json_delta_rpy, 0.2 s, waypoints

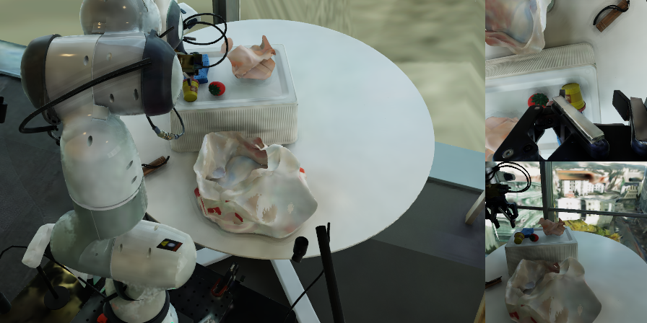R 511 253 261, 16 1 -99, -42 90 -6, 63. Camera -307 -410 1200, 55 31 -77, 50 -87 1

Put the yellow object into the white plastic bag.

{"arm": {"position": {"x": 28.6, "y": 1.3, "z": -5.3}, "rotation": {"roll": 1.3, "pitch": 2.2, "yaw": 8.0}, "grip": 0.75}}
